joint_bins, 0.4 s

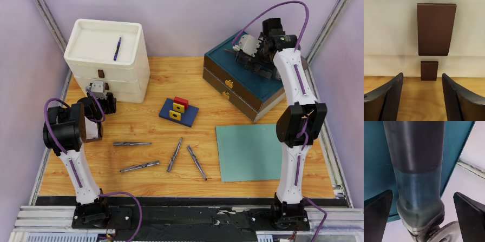R joints 5 128 133 -62 6 -61, 544 -307 212, 56 -7 -82, 74 -41 54, 85. L joints 12 121 46 61 18 4, 497 356 41, 96 -11 -24, -11 -99 1, 50. Camera -158 15 971, 50 2 -86, 1 -100 -1

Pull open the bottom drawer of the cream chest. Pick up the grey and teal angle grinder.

128 127 126 129 128 128 255 128 128 128 128 128 128 149
